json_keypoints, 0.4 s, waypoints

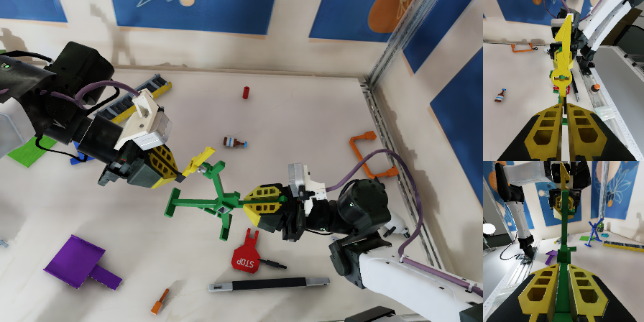R 224 -94 199, 17 98 1, 97 -17 -15, 10. L 252 37 257, -22 -83 -50, -97 16 16, 3. Camera -1 -2 699, 53 -14 -84, -8 -99 12
{"right": {"points": [203.0, -211.7, 197.2, 209.1, -91.0, 200.9, 238.3, -96.1, 196.4]}, "left": {"points": [278.5, 136.9, 317.4, 240.4, 38.6, 258.7, 263.3, 34.9, 254.9]}}

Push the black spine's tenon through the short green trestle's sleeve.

{"right": {"points": [202.7, -212.0, 197.1, 214.5, -92.2, 199.9, 233.9, -95.7, 196.8]}, "left": {"points": [275.7, 133.6, 317.1, 239.2, 35.0, 258.3, 258.7, 31.9, 254.8]}}
